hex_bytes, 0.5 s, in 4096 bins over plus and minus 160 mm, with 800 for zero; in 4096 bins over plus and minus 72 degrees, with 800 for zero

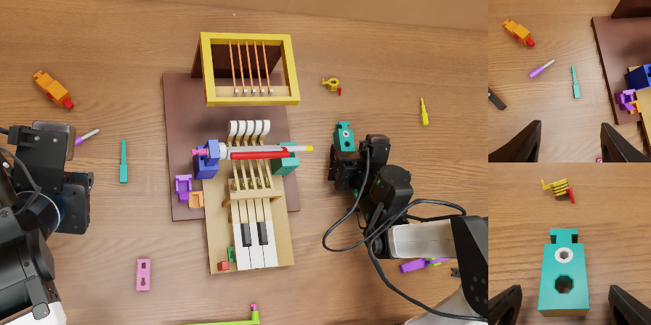R 428 830 294, -6 50 87, 100 1 6, 67. L -101 607 147, 17 77 61, 99 -15 -8, 44. Camera 860, 22 93 28, 97 -23 0

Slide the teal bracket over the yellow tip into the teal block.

8038088C9800800800483800800800800800800889
